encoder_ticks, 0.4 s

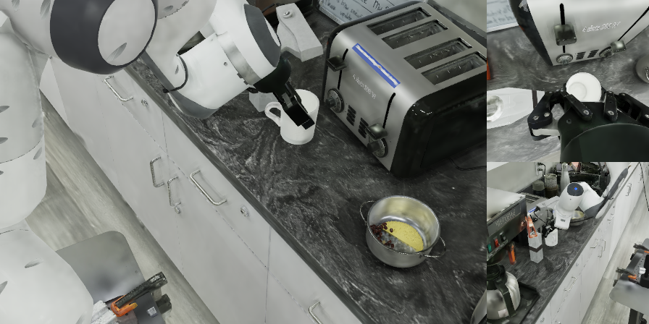R joints 22 14 4 -129 -60 158 -91, 560 254 83, 52 -11 -85, -18 -98 2, 72. Camera 79 -459 888, 30 60 -74, 89 -45 0
2298,2211,2096,577,1362,3845,1009,72

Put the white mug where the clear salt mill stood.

2292,2254,2080,612,1337,3877,1011,32
